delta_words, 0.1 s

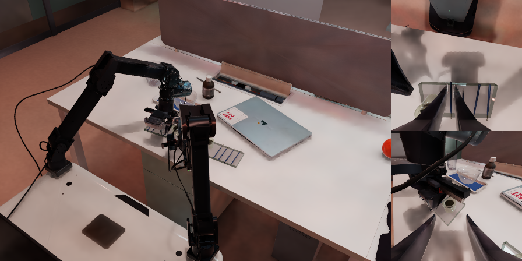R -54 892 1079, -25 28 93, 97 0 26, 58. L -121 918 1118, -10 97 -21, -90 0 44, 14. Camera 940, 0 63 78, 100 0 0

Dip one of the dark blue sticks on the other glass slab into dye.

R right 0 tipaway 0 open 1 L down 5 near 3 tipnear 1 close 14
